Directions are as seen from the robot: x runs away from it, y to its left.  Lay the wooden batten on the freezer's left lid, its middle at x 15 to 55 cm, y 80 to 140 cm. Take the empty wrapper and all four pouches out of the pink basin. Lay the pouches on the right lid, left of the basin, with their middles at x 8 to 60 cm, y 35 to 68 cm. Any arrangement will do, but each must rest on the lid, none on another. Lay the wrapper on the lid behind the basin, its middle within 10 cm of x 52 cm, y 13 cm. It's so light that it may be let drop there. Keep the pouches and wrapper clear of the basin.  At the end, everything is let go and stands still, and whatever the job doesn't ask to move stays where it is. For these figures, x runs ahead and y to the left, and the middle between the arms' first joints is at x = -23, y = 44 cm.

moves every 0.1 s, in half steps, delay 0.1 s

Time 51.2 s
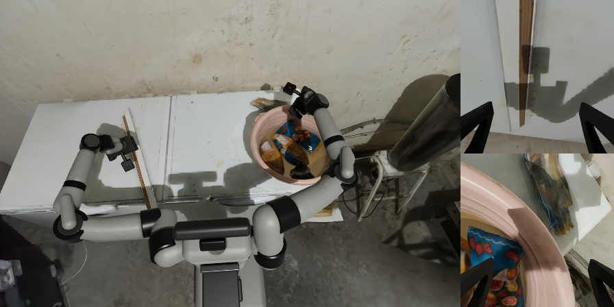C561 R568717433483587547557469577088e574666321 L370735386480594529413497450079e375681290

R542540406473510488500 L500416440512494503500
R547554385467512486500 L502438464514496499500
R555552385467514486500 L503486488
R532528430480508493500 L506522494494502498500
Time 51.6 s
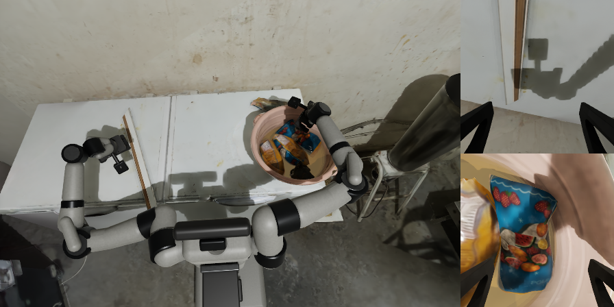C561 R576726415493595530559479578088e577662314 L369720379477591536416500446079e374696283

R513506477494502498500 L504512496
R504496498 L504508498
L506508498
L504506498
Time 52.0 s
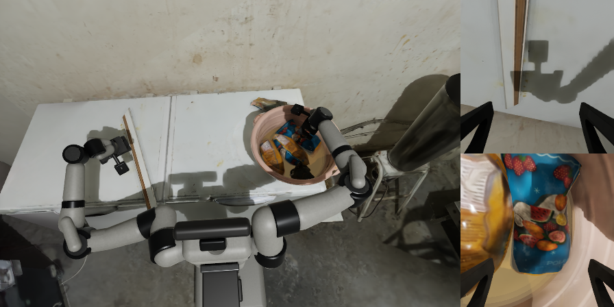C561 R579728409496597524561483578088e578661311 L369722379478591534416500446079e374697283

L502504498
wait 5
R499540510502502498500
R497582522504502496500
R495610522502502496500
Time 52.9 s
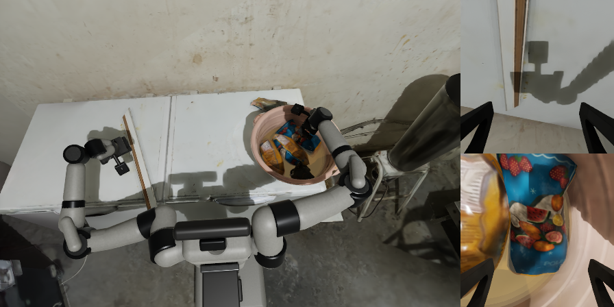C561 R580730411498596527561480577088e578662312 L370723378478591534415499447079e374697283

R487614517
R491584515
R495562516
R499548516
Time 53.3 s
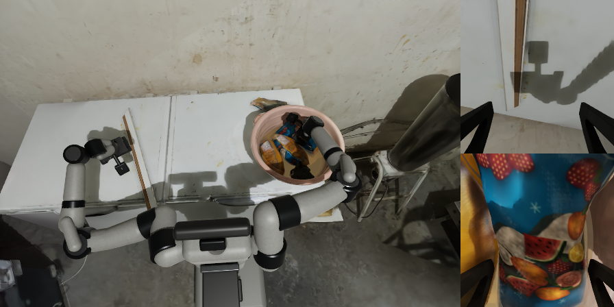C561 R578749414498597526561481577088e577671319 L370723378478591534415499447079e374697283

R499546516
R500534508
R500522502
R500516498
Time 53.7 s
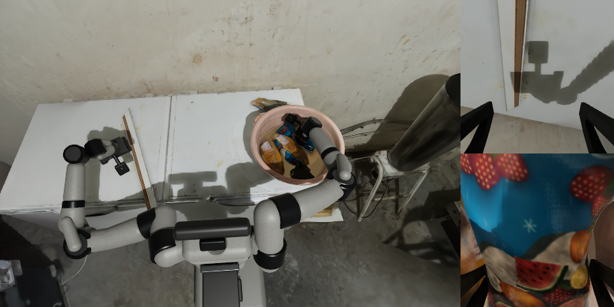C561 R578753416498596527561480576089e576674321 L370723378478591534415499447079e374697283

R500516498
R500514498
R500514498
R500512498
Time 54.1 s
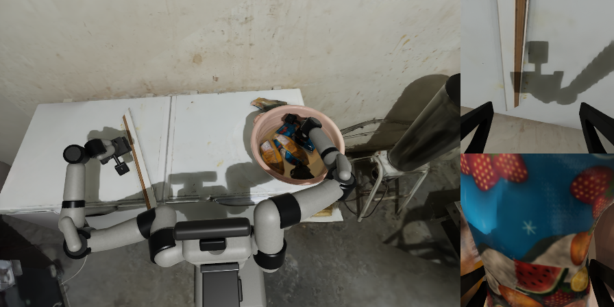C561 R578754417498596527561479576089e576675321 L370723378478591534415499447079e374697283

R500512498
R500510498
R500510498
R500510498
R500508498500500500460
R500508498500500500460
R504502500502500496460
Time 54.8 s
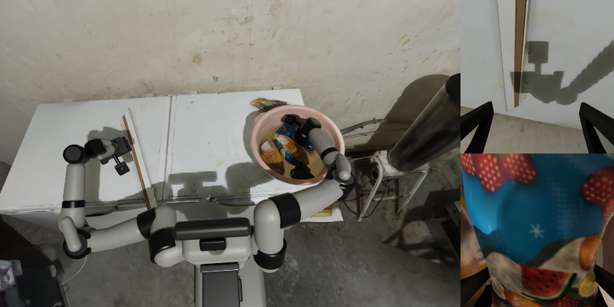C561 R578755416497597526561481577075e576675321 L370723378478591534415499447079e374697283

R506502498502500496460
R506502500502500498460
R508502500502502498460
R504502500
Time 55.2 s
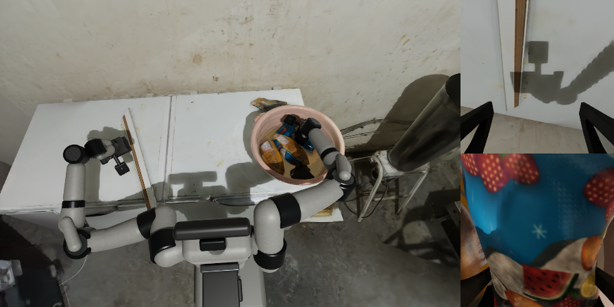C561 R577755416497596526561481577072e576674321 L370723378478591534415499447079e374697283

R504502502
R510466501
R514430499
R512386499502498498490
R515344509506494498490
R501324522510490499490
R484328525510486497490
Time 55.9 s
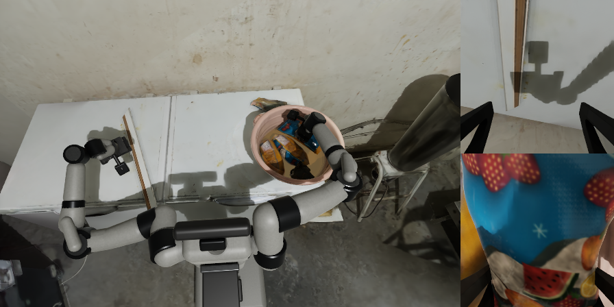C561 R579739413497597523559483579072e576667318 L370723378478591534415499447079e374697283

R448350527510482499490
R424362534510480501490
R397388540508482500490
R379406543508482500490
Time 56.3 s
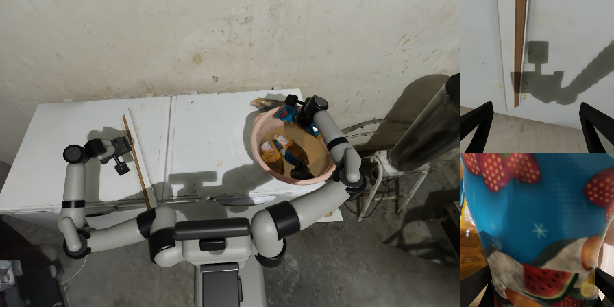C561 R570717417495597524550482585072e574659317 L370723378478591534415499447079e374697283

R371434542508484500490
R369450542508484500490
R369460542506486500490
R369466542506488500490
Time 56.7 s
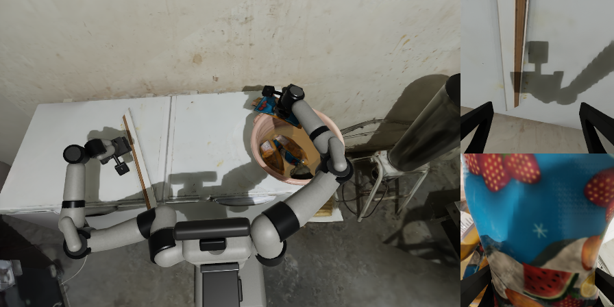C561 R546710424492597524540481590072e565658326 L370723378478591534415499447079e374697283

R367464542508488500490
R363464542508486500490
R365470540506486500490
R365476540506486500490
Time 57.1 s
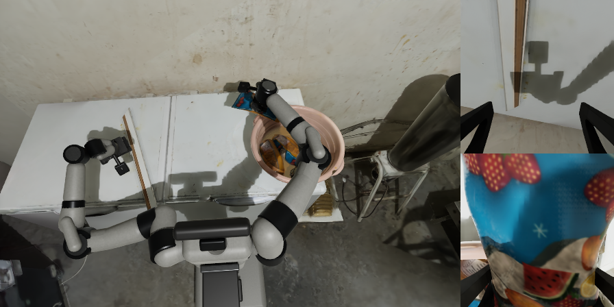C561 R521710432490596524532480592072e552660336 L370723378478591534415499447079e374697283

R366494538506484500490
R368510534506484500490
R378540529506482502490
R392564526504480502490
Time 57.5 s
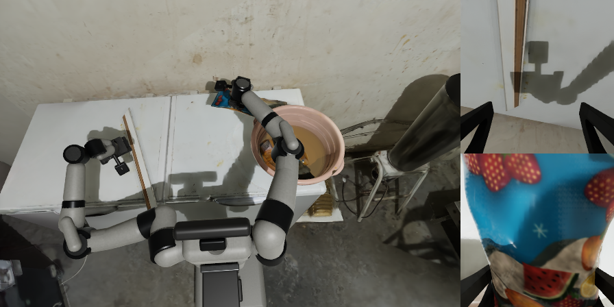C561 R497714438488596524523479595072e535664344 L370723378478591534415499447079e374697283

R421586521504482500490
R441596519504484500490
R463600514504486502490
R477600511504488502490
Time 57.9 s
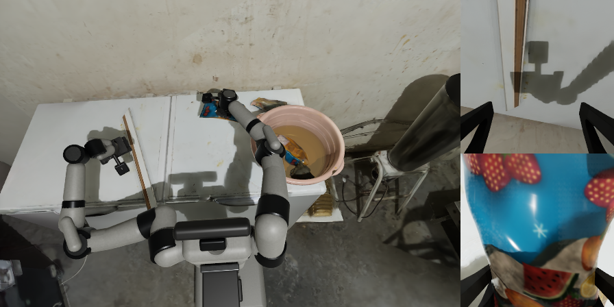C561 R483735441485596523511479597072e525675349 L370723378478591534415499447079e374697283

R488578507504494500490
R490558507
R487530509506498502490
R485516511506498502490
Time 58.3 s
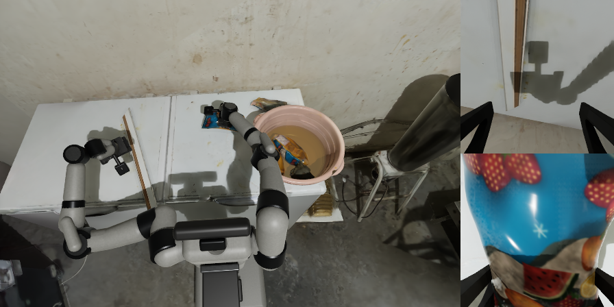C561 R483755441485596522508479597072e522684350 L370723378478591534415499447079e374697283

R489498511
R490494505
R492492504
R492492504
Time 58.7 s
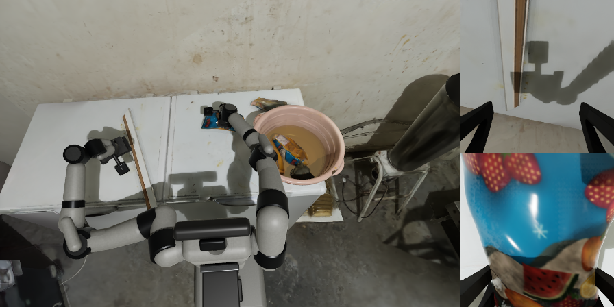C561 R482756442485596523508478597072e521685350 L370723378478591534415499447079e374697283

R492492506
R494492506
R494494502
R496496502
R496494502
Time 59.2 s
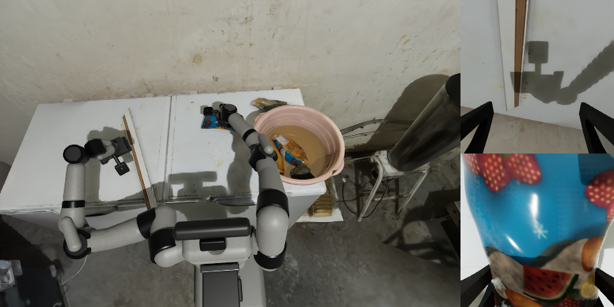C561 R482756443484596524508477597072e521685350 L370723378478591534415499447079e374697283

R496496500
R498496500
R498494502500500500519
R498496502500500500519
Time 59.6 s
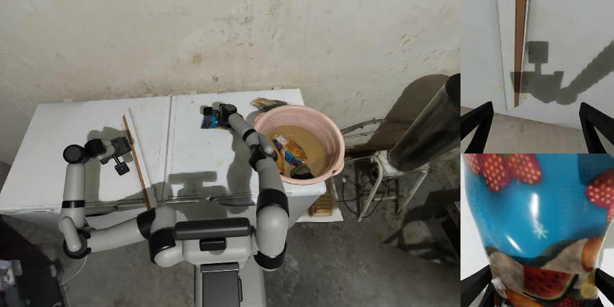C561 R481756443484596524508477597072e520685350 L370723378478591534415499447079e374697283

R498496500500500500517
R504504498
R510508499
R508508498
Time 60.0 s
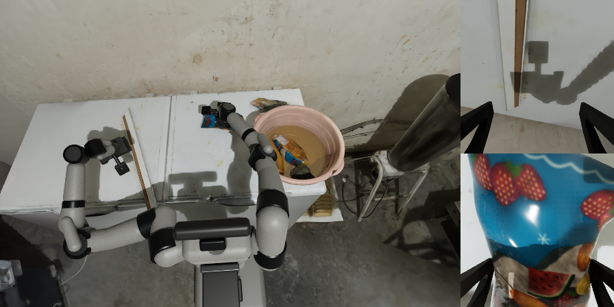C561 R479754443483595525507476597088e520685350 L370723378478591534415499447079e374697283

R506506498
R504504498
R504504498
R513464487
R521424475
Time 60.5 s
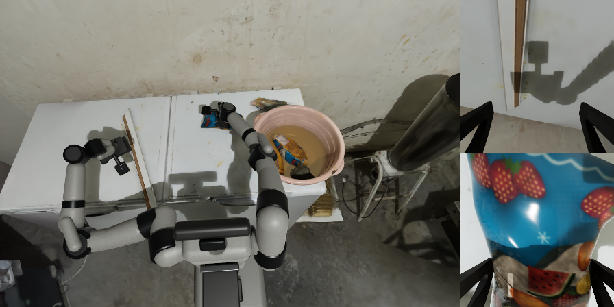C561 R480754442484596524507476597088e522684349 L370723378478591534415499447079e374697283

R554394467502512502500
R580388461500526504500
R605406452498532502500
R611414452498532502500
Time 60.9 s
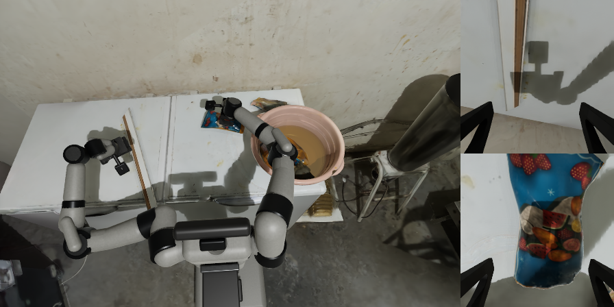C561 R488736434483595524517478596089e538674346 L370723378478591534415499447079e374697283

R609424446498530502500
R609428444498532502500
R616442439498534504500
R618454435498534504500
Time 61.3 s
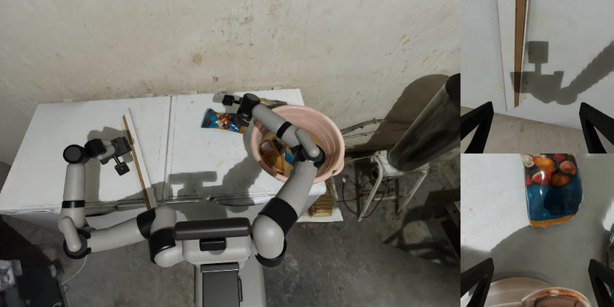C561 R509722422486596525538482591089e555664336 L370723378478591534415499447079e374697283

R622468435498536504500
R624480433498536504500
R622496431498536504500
R625518427494536504500
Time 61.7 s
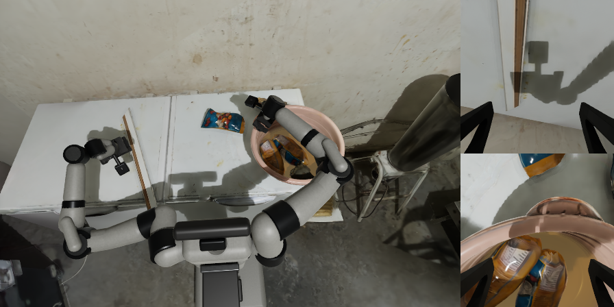C561 R531716409489596527559485579089e569659322 L370723378478591534415499447079e374697283

R621534427494534506500
R618540429496532504500
R614550433496530504500
R608558432496530504500
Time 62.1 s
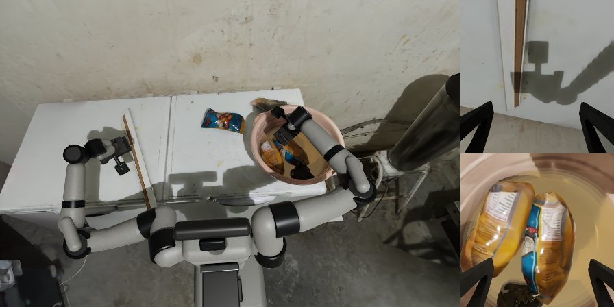C561 R554722395491596526576490564089e579658308 L370723378478591534415499447079e374697283

R565542456496518502500
R523516481498506500500
R494496502
R494494504
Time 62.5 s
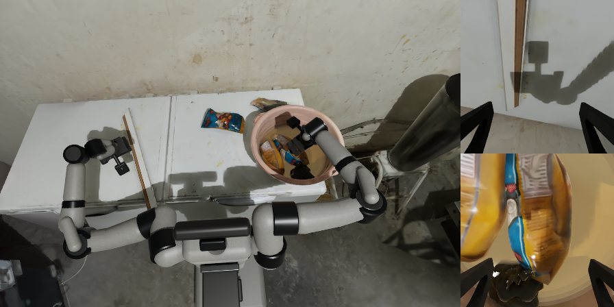C561 R567729387493597524583492555089e582657300 L370723378478591534415499447079e374697283

R496494504
R496496504
R496496504
hold
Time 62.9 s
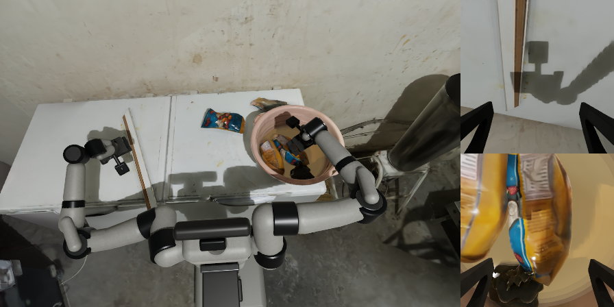C561 R566729388493597524583492556089e582657300 L370723378478591534415499447079e374697283

hold
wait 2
R493538514494500498500
R486578527490498493500
R486606527488498493500
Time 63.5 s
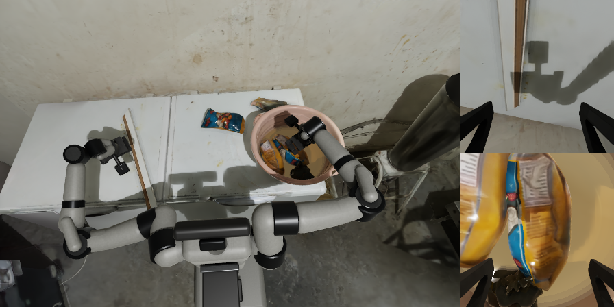C561 R565731391494597525582491556089e582659302 L370723378478591534415499447079e374697283

R489608517490498495500
R497584510494500498500
R500566506
R504556504
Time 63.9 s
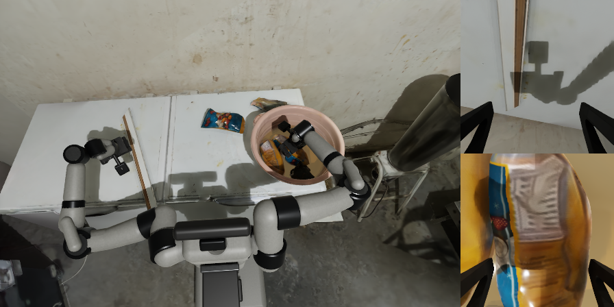C561 R562748395496598520582492557089e581669312 L370723378478591534415499447079e374697283

R504552506
R504536500
R502518496
R506508496
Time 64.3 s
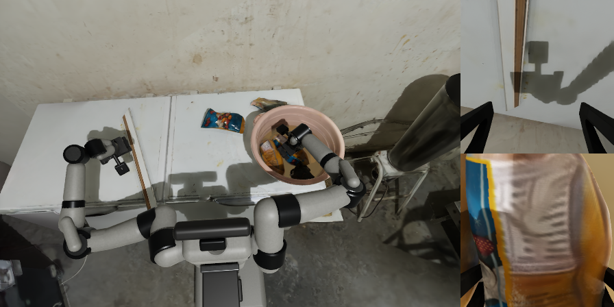C561 R562755396496598520582492557089e580673315 L370723378478591534415499447079e374697283

R506506498
R506506498
R506506498
R504504498
R502504498
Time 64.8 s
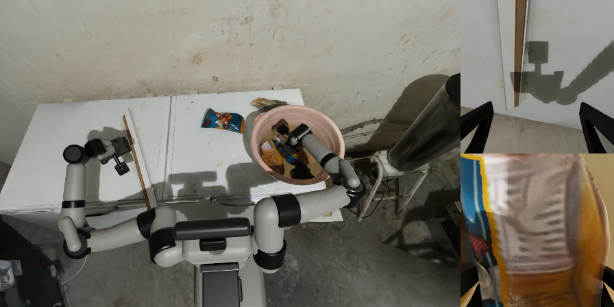C561 R563756396496598520582491557089e580673315 L370723378478591534415499447079e374697283

hold
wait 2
R500500498500500500460
R500500500500500500460
R498500500500500500460
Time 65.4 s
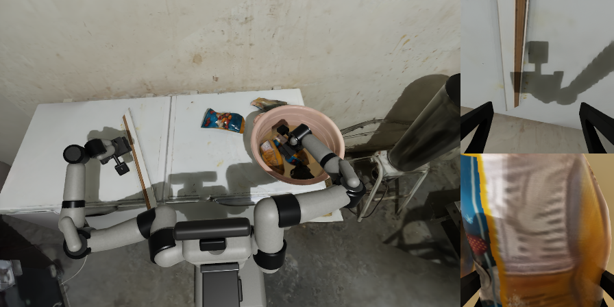C561 R563756396497598520582491557075e580673315 L370723378478591534415499447079e374697283

R500500500500500500460
R500500500500500500460
R500500500500500500460
R500500500
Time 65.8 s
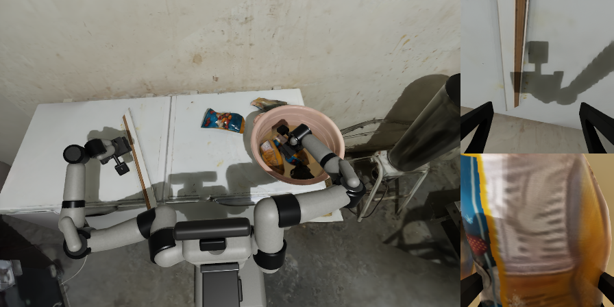C561 R563756396497598520582491557072e580672315 L370723378478591534415499447079e374697283

hold
R494464500
R490428501
R480386505500494500490
R473350516506490502490
R459340524508482502490
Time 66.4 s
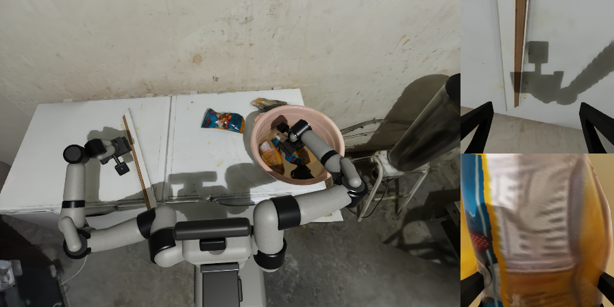C561 R562746394497599515581493559071e579668314 L370723378478591534415499447079e374697283

R446342527510474503490
R426356530508470500490
R418370527508470500490
R402392528506472500490
